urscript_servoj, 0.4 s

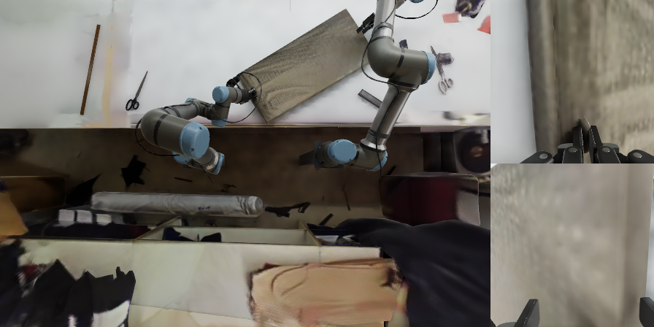R joints -104 -151 -39 -116 120 -55, 686 -561 66, -35 61 -71, 36 -61 -70, 87. L joints -108 -98 -145 -2 67 -52, 339 35 68, 27 -50 -82, 40 -72 57, 10. Camera -101 -12 1283, 4 8 -100, 0 -100 -8
servoj([-1.8075, -2.6370, -0.6867, -2.0228, 2.0995, -0.9540]) # right
rq_move(2) # right
servoj([-1.8932, -1.7150, -2.5233, -0.0310, 1.1672, -0.9143]) # left
rq_move(227) # left

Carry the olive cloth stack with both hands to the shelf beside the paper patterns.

servoj([-1.8073, -2.6434, -0.6812, -2.0277, 2.0986, -0.9534]) # right
rq_move(174) # right
rq_move(254) # left
